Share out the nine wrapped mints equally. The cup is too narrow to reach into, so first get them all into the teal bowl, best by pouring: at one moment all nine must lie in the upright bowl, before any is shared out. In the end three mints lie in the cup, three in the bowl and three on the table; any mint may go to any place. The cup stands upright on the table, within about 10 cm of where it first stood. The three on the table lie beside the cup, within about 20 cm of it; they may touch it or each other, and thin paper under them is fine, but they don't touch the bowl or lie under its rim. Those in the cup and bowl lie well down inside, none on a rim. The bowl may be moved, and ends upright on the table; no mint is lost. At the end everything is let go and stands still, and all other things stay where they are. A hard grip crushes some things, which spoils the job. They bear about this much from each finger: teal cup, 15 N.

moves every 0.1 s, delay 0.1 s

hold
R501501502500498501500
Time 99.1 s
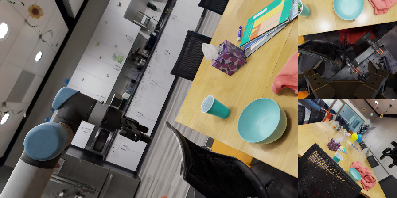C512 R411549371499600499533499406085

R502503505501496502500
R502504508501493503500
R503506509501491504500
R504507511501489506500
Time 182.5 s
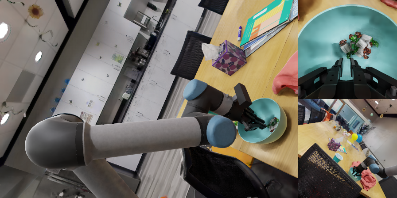C512 R459638387500600500473500404015

R499509500
R499509500
R499509500
R499507500
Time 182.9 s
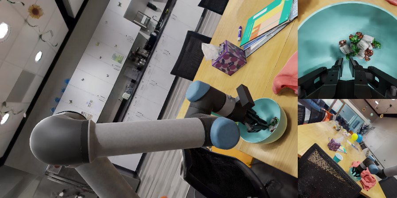C512 R459640387500600500473500404015

R499504500
R502502499
R505501498
R505501498
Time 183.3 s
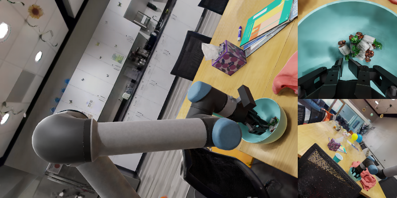C512 R459641387500600500473500404015

R502501499
hold
hold
R500502500500500500485
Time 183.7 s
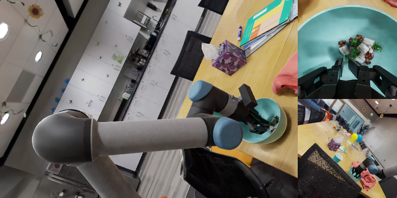C512 R460641387500600500473500404015

R500501500500500500485
R500501500500500500486
hold
hold
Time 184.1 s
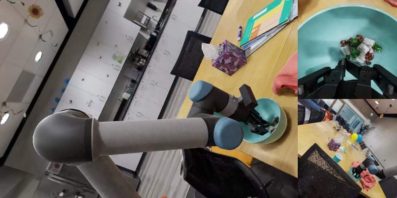C512 R460642387500600500473500404004

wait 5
R500494500
R500488500
R500483500
R501482501
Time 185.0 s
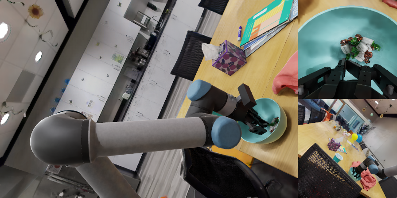C512 R460640386500600500473500404004

R501483501
R501483501
R500483501
R500481501
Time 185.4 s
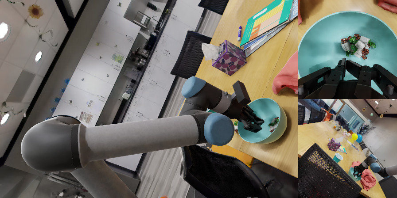C512 R460634386500600500473500404004

R500481501
R500481501
R500481501
R500481502
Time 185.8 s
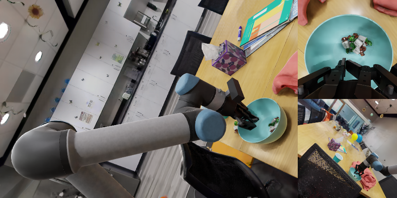C512 R459628386499600500473500404004

R500482502
R500483502
R499482501
R499481502
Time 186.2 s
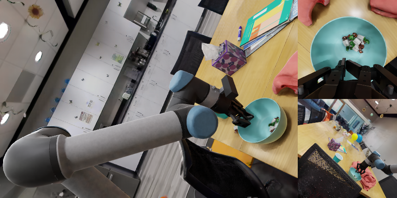C512 R459622386499600500473500404004

R499481502
R500481502
R500481501
R499481502
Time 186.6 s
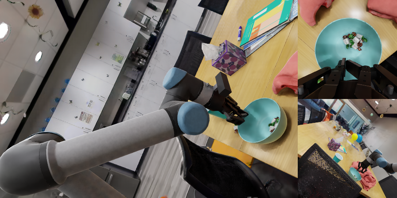C512 R459616387499600500473500404004

R499486502
R499485502
R500484501
R500481501
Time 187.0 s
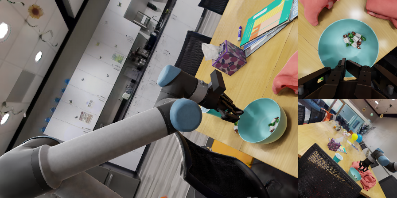C512 R459612387499600500473500404004

R500485501
R499491501
R500495501
R500497501
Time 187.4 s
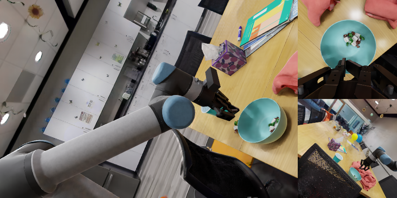C512 R459608387500600500473500404004

R500497501
R500498501
R500498501
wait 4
R501505512
R501521541
R497543576
